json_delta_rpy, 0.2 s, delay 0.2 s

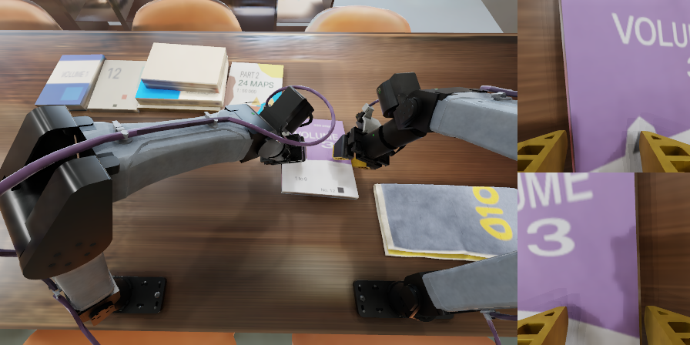R 321 -222 48, 9 33 -94, -18 -92 -35, 46. L 331 -72 55, 32 -37 -87, -8 -93 37, 45. Camera 54 1 554, 41 1 -91, 1 -100 0

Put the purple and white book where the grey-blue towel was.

{"right": {"position": {"x": -10.2, "y": -4.4, "z": -4.7}, "rotation": {"roll": -1.1, "pitch": 0.7, "yaw": -0.4}, "grip": 0.49}, "left": {"position": {"x": -10.8, "y": 5.0, "z": -4.1}, "rotation": {"roll": 1.1, "pitch": 1.0, "yaw": 0.7}}}
